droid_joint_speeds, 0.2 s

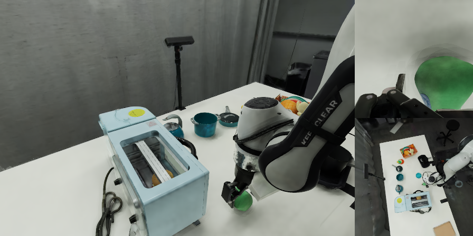R joints 23 38 -3 -127 4 165 29, 491 168 28, -2 -2 -100, 21 98 -2, 86. Camera 287 555 571, 70 -50 -51, -59 -81 -2

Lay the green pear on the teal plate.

[0.03, 0.00, -0.02, 0.00, 0.02, 0.00, -0.01, 0.49]
